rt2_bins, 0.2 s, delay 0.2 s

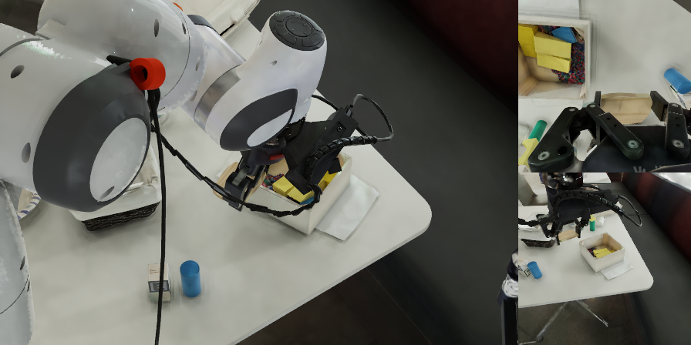R 413 -301 128, 10 16 -98, -80 60 2, 67. Camera -386 -210 1163, 62 -8 -78, -13 -99 0

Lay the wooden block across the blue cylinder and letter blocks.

0 115 143 124 137 127 156 176
